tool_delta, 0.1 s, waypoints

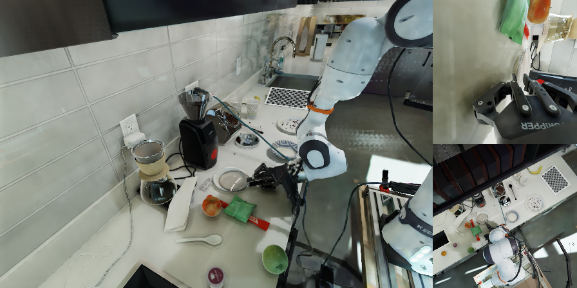R 122 610 627, -84 48 23, -46 -88 14, 22. Camera 640, -2 55 83, 100 3 0

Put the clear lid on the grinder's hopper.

R501500497500500499501
